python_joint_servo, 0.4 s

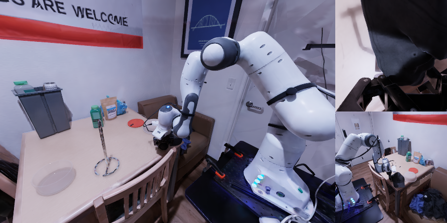R joints 20 46 -8 -122 -39 174 -97, 537 129 20, 18 -12 -98, -51 -86 1, 65. Camera 7 574 620, 68 -60 -42, -64 -77 6
arm.servo_j([0.348, 0.807, -0.143, -2.130, -0.684, 3.042, -1.696])
arm.gripper.move(0.065)

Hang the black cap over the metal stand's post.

arm.servo_j([0.276, 0.601, -0.060, -2.228, -0.662, 2.934, -1.753])
arm.gripper.move(0.022)
